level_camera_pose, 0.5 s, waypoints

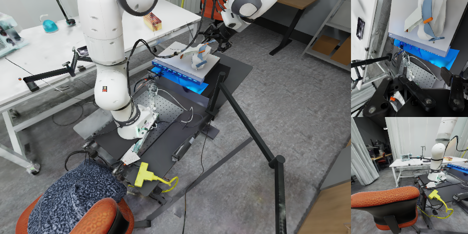R 167 465 790, -52 81 27, 77 59 -25, 73. Camera 810, 0 80 60, 100 -1 0
R542616447448581527577559475073

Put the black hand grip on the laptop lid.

R517633402476597508587525457087
